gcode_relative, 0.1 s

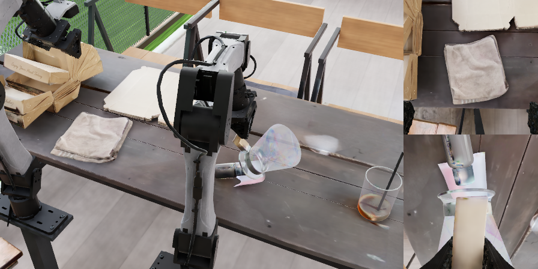R 337 -202 168, 12 -21 -97, 99 6 11, 22. L 280 278 312, 48 1 -88, 0 -100 -1, 94. Camera -534 -495 877, 71 33 -62, 43 -90 0

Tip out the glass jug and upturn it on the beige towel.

T1 G91 G1 X0.0 Y0.0 Z0.0 A0.0 B0.0 C0.0 S0.0
